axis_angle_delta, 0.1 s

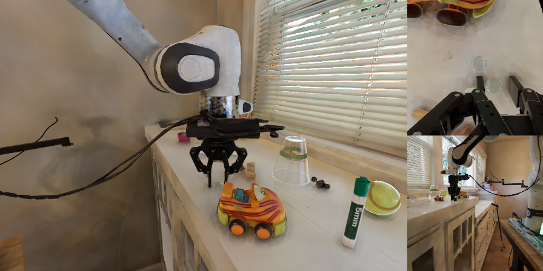R 525 -159 12, 0 0 -100, -68 74 0, 36. Camera 194 -461 263, 66 70 -28, 73 -69 -1

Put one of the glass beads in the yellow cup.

position: 0.2 -0.1 -0.2; rotation: 0.15 0.72 0.67 0.2; gripper: 3.6
